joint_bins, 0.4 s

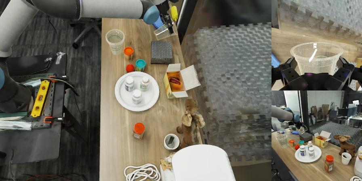R joints -158 -37 59 -127 -121 8, 790 320 85, 39 -40 -83, 7 -88 46, 85. Camera 535 -404 827, 6 44 -89, 100 -7 3

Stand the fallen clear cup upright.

128 124 122 138 128 128 255
